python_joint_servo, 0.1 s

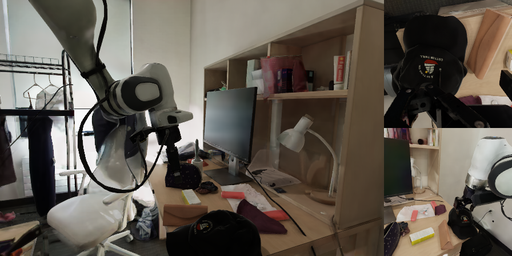R joints -1 2 3 -141 -14 153 39, 524 16 204, 18 -10 -98, 40 92 -2, 77. Camera 243 -501 432, 54 83 -12, 84 -54 1
arm.servo_j([-0.010, 0.028, 0.059, -2.460, -0.242, 2.671, 0.677])
arm.gripper.move(0.077)

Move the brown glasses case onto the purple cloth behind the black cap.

arm.servo_j([0.034, 0.148, 0.063, -2.381, -0.348, 2.702, 0.896])
arm.gripper.move(0.078)
